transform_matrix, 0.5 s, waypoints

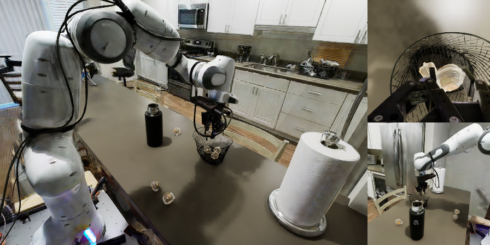R 579 -83 141, -13 0 -99, 17 99 -3, 41. Camera -15 -498 594, 62 62 -48, 72 -70 4
matrix: -0.976 0.169 -0.135 0.579 0.171 0.985 -0.002 -0.083 0.132 -0.025 -0.991 0.141; gripper: 0.041

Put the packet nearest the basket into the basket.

matrix: -0.983 0.155 -0.102 0.571 0.154 0.988 0.017 -0.077 0.103 0.001 -0.995 0.102
